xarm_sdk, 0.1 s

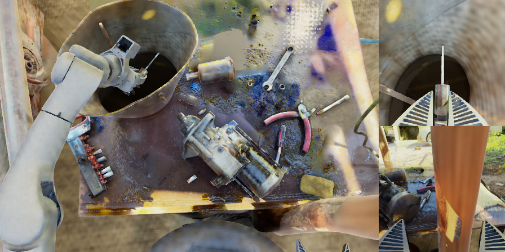R 288 -251 143, 94 2 -35, 1 -100 -3, 119. L 725 318 211, 43 -16 -89, -48 -87 -7, 22. Camera 257 89 1132, 32 6 -94, 11 -99 -2
right.set_servo_cartesian([288.4, -250.7, 142.7, -175.8, -69.3, -3.4])
right.set_gripper_position(842)
left.set_servo_cartesian([724.6, 317.8, 211.0, -175.3, -27.3, -30.9])
left.set_gripper_position(153)

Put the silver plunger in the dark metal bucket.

left.set_servo_cartesian([734.3, 314.6, 188.9, -175.9, -27.8, -28.3])
left.set_gripper_position(0)
